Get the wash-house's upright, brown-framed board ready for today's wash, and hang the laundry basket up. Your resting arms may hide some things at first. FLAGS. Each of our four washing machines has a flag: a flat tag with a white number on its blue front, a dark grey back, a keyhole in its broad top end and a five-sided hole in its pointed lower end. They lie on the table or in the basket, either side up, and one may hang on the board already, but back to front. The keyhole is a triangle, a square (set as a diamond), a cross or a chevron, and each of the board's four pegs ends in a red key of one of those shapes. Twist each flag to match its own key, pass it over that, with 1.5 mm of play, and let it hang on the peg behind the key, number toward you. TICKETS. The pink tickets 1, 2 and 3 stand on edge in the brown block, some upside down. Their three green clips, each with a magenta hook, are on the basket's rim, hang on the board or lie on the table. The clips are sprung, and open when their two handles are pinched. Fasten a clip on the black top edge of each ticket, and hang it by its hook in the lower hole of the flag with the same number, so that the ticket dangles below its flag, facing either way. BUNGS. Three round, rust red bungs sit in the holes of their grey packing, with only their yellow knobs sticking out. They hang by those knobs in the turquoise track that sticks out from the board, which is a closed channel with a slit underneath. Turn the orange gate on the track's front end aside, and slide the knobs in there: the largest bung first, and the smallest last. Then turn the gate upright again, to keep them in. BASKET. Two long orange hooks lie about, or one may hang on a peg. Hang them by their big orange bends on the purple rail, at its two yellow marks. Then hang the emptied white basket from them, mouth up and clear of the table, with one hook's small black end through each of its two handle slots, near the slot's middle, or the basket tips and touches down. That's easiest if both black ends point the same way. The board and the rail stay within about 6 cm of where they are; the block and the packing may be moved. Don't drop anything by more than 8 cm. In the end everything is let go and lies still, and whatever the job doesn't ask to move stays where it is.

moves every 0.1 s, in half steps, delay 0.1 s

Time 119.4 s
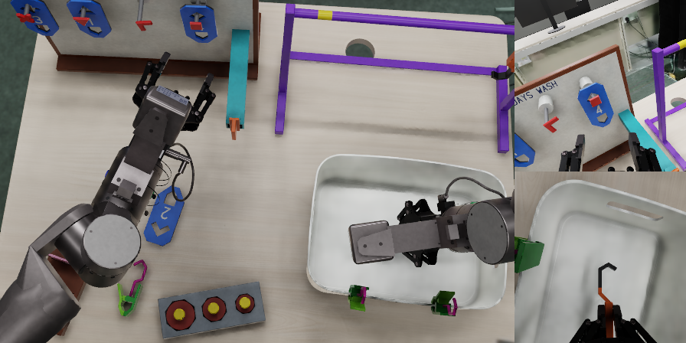C573 R551727298475596515488482598010e623636236 L479688345534523591587528461054e400663229

R481466519515482489491 L492514470513530521500
R479468521515482489491 L490516473513530521500
R479468523515484489491 L492514474513530519500e466462498
R477468525515482489491 L490518475511530521500e470466500
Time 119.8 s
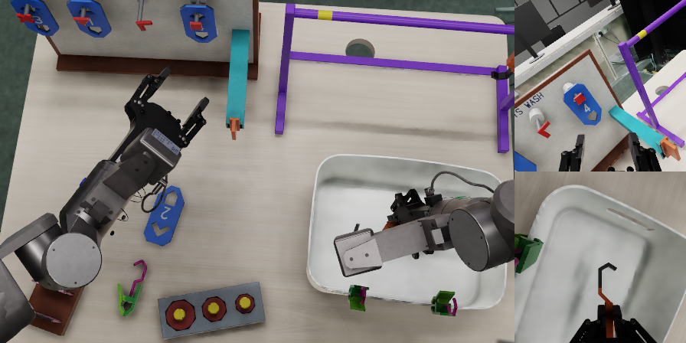C573 R549722301482596522474474593010e622636239 L479690339551519584572545446054e390654230

R475468525515482489491 L491516477511530519500
R476468527515482489491 L489516479513530519500
R476466527515482489491 L491518480511530521500
R476468527515482489491 L491520480509530521500
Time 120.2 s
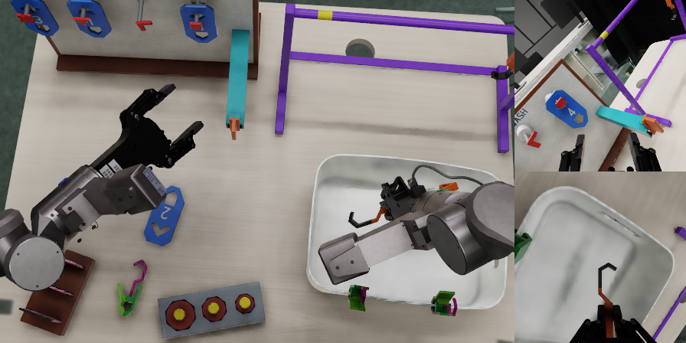C573 R546717306487595529460468586010e621636243 L478693334566520572551559437054e385647231

R474468528515482489491 L493516480511530521500
R474468530515482489491 L491520480511530521500
R474468530515482489491 L491522482509530521500
R474470530515482489491 L491524484507530522500
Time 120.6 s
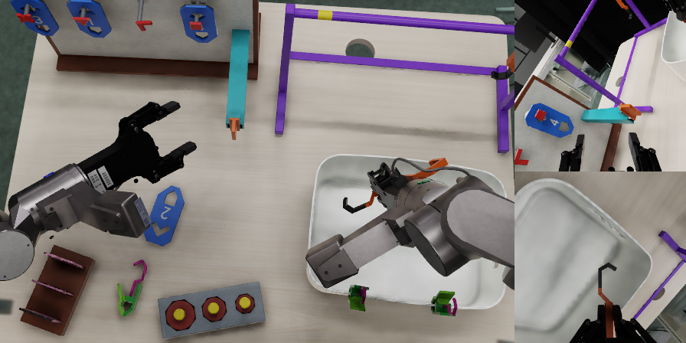C573 R543712311492592538447464577010e618636248 L478697328578526557525570433054e382643234

R474470530515482489491 L491522484507532522500
R474472532515482487491 L491522486509532521500
R472472532515482487491 L491524488509530521500
R472472532515482489491e484482539 L491526488507530520500
